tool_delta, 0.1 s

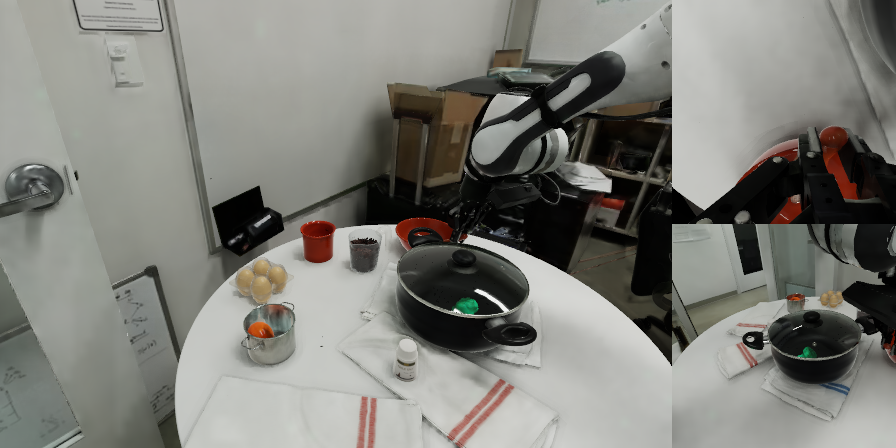R 293 454 803, -16 98 6, -84 -11 -53, 16. Camera 542, 0 46 89, 100 0 0

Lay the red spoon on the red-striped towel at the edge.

R501500498500500500484
